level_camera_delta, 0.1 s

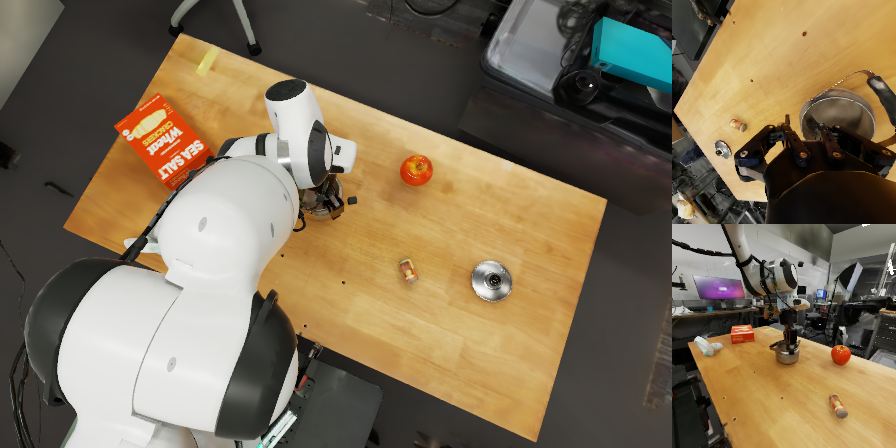R -10 919 254, 20 92 -34, -51 39 77, 31. Camera 990, 0 97 23, 100 0 0

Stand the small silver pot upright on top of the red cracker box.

R498507501503501499501
